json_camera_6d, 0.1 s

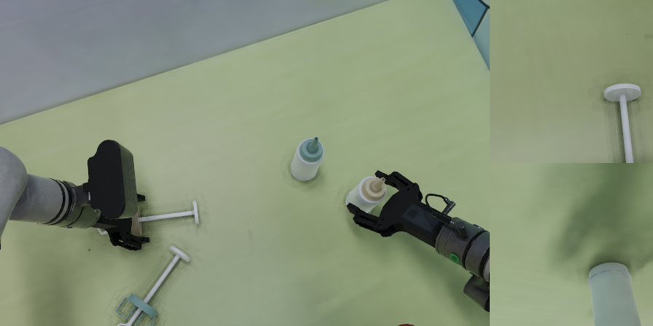R 193 49 832, -59 -35 73, -68 71 -20, 62. L -171 90 871, 35 20 91, 15 95 -26, 62. Camera 894, 0 -27 -96
{"right": {"position": [0.193, 0.049, 0.832], "rotation": [0.445, 0.608, 0.657, -0.675, 0.710, -0.200], "gripper": 0.062}, "left": {"position": [-0.171, 0.090, 0.871], "rotation": [0.923, -0.230, -0.308, 0.149, 0.953, -0.265], "gripper": 0.062}}

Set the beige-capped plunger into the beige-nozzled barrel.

{"right": {"position": [0.190, 0.047, 0.835], "rotation": [0.446, 0.607, 0.658, -0.675, 0.710, -0.198], "gripper": 0.062}, "left": {"position": [-0.170, 0.092, 0.876], "rotation": [0.923, -0.232, -0.308, 0.151, 0.953, -0.264], "gripper": 0.062}}
